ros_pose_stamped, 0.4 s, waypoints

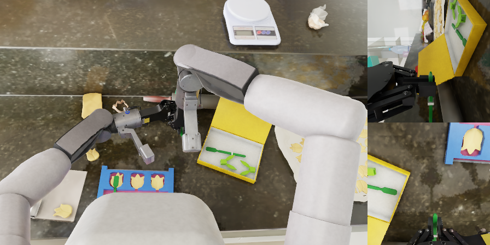R 480 -81 91, 4 0 -100, -1 100 0, 6. L 572 -87 86, 31 -95 0, -1 0 -100, 1. Camera -7 11 846, 56 -11 -82, -6 -99 9
right_pose: {position: {x: 0.4795, y: -0.0808, z: 0.0906}, orientation: {x: -0.003, y: 1.000, z: 0.000, w: 0.018}}
right_gripper: {position: 0.0062}
left_pose: {position: {x: 0.5722, y: -0.0866, z: 0.0858}, orientation: {x: -0.113, y: 0.699, z: -0.698, w: 0.109}}
left_gripper: {position: 0.0015}

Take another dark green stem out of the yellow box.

right_pose: {position: {x: 0.4794, y: -0.0810, z: 0.0906}, orientation: {x: -0.003, y: 1.000, z: 0.000, w: 0.017}}
right_gripper: {position: 0.0228}
left_pose: {position: {x: 0.5719, y: -0.0869, z: 0.0859}, orientation: {x: -0.113, y: 0.699, z: -0.698, w: 0.109}}
left_gripper: {position: 0.0000}
